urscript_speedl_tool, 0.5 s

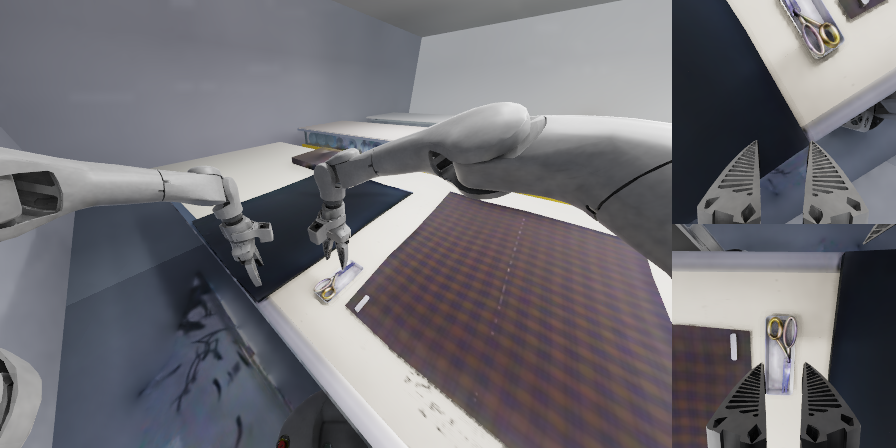R -12 514 499, 1 100 0, -75 1 66, 68. L -299 545 472, 5 100 2, 25 0 -97, 86. Base. Camera 633, -1 57 82, 100 2 0

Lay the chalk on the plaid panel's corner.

speedl(in_tool([-0.002, 0.005, -0.004, -0.01, -0.01, 0.01]), a=5) # right
rq_move(106) # right
speedl(in_tool([0.000, 0.000, 0.000, 0.00, 0.00, 0.00]), a=5) # left
rq_move(69) # left
set_base([0.000, 0.000, 0.000])
